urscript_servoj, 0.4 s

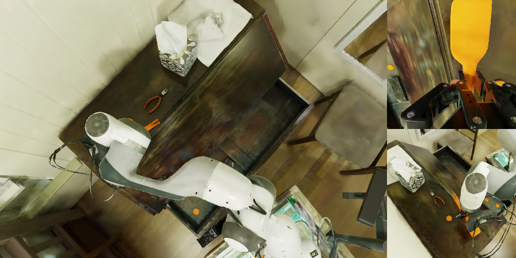R joints -11 36 40 -71 -23 99 120, 686 202 454, 0 0 -100, 100 -3 0, 20. Camera 408 80 1576, 14 -10 -98, -60 -80 0
servoj([-0.1869, 0.6359, 0.7008, -1.2349, -0.3954, 1.7363, 2.1000])
rq_move(196)

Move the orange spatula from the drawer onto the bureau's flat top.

servoj([-0.1190, 0.7301, 0.6757, -1.1084, -0.4294, 1.7075, 2.1014])
rq_move(255)
